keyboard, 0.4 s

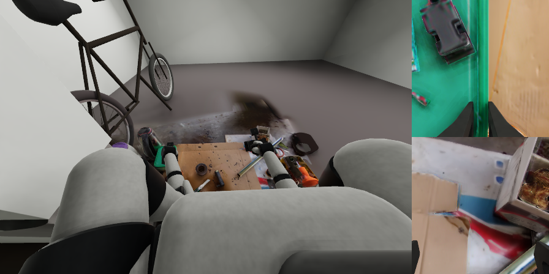R 316 621 539, 12 66 74, 97 -22 4, 89. L -254 700 460, -3 91 41, 100 0 7, 11. Base. Camera 784, -2 71 70, 100 3 0

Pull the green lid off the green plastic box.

L> d3 f6 s2 x2
